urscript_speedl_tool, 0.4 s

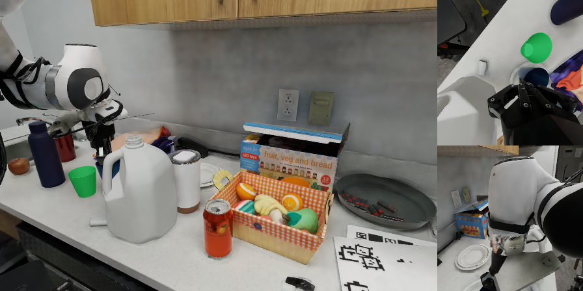R -332 344 679, -4 99 13, -29 -14 95, 3. Camera 448, 0 38 93, 100 1 0

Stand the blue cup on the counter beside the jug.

speedl(in_tool([0.069, -0.110, -0.005, 0.01, -0.01, 0.01]), a=5)
rq_move(255)
